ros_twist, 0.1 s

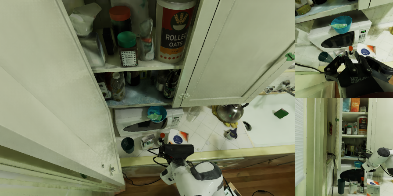R 461 34 287, 74 -24 -63, -46 -86 -21, 35. Camera 312 252 1088, 49 -29 -82, -51 -86 1

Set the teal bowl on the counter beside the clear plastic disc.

twist: {linear: {x: 0.101, y: -0.165, z: 0.125}, angular: {x: 0.23, y: 0.25, z: -0.17}}
gripper: {position: 0.030}
